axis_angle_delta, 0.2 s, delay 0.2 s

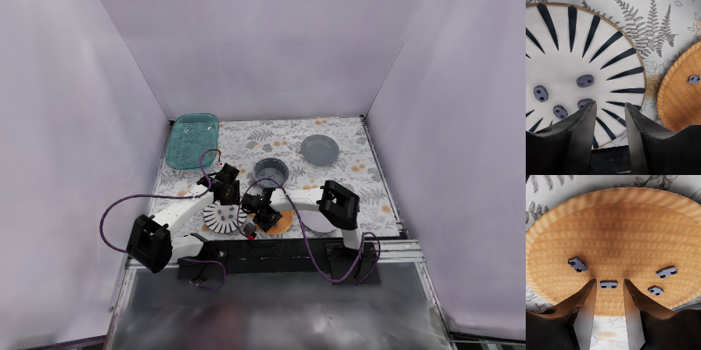R 150 6 20, 0 0 -100, 74 68 0, 27. L 203 171 79, 35 -14 -93, -2 -99 15, 29. Camera -179 38 941, 51 1 -86, -2 -100 -2

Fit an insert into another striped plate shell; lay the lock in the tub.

right position: 0.0 0.0 0.0; rotation: -0.98 -0.13 0.16 0.1; gripper: 2.7
left position: -2.0 2.0 -2.4; rotation: 0.47 0.51 0.72 7.6; gripper: 2.9
